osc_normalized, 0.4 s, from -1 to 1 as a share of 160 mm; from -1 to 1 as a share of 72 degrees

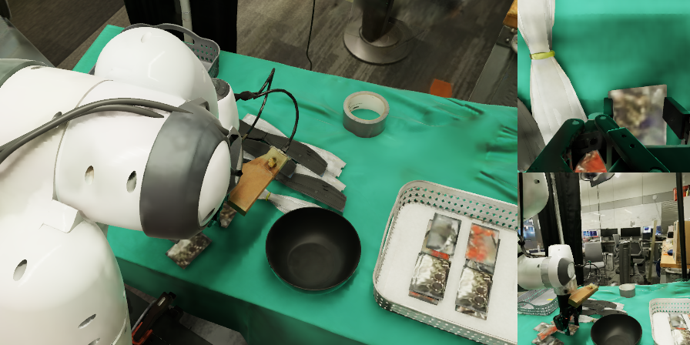R 411 142 10, -1 -5 -100, -100 -3 1, 48. Camera 10 -227 961, 45 32 -83, 58 -82 0

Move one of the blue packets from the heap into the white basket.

[0.175, -0.326, 0.504, 0.000, 0.000, 0.000, 0.21]
